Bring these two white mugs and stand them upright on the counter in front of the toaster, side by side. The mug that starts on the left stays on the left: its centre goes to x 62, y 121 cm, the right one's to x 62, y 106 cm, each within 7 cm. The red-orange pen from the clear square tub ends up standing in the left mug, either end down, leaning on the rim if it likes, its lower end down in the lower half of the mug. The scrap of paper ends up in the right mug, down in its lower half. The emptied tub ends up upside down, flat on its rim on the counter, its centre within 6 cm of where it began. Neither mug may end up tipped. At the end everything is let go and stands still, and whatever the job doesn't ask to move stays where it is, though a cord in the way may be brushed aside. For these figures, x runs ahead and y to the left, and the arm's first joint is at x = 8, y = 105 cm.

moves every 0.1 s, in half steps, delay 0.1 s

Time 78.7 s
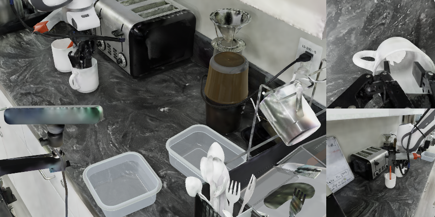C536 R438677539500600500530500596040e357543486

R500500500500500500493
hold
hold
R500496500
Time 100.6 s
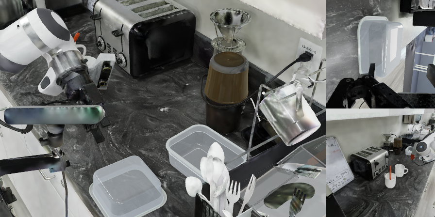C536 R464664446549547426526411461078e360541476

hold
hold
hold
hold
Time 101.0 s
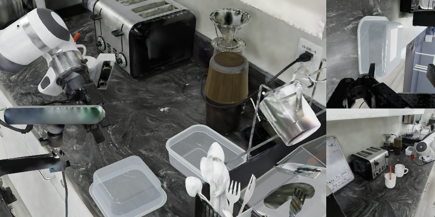C536 R464664446549547426526411461078e360541476

hold
hold
hold
hold
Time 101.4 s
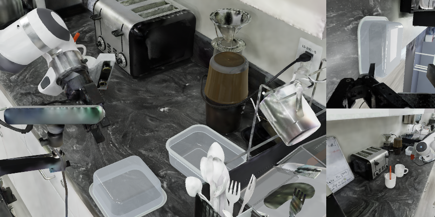C536 R464664447549547426526412461078e360541476

done
